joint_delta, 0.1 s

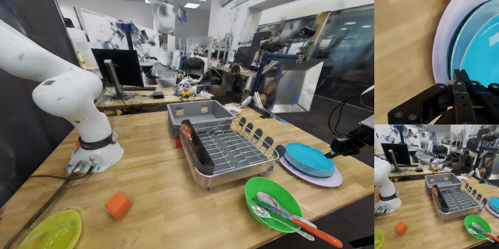R joints -39 34 7 -126 41 148 -49, 448 -210 57, 14 40 -91, 36 83 42, 3. Camera 272 552 469, 80 -25 -55, -28 -96 2

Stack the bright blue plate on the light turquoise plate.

R491489509479516512481497
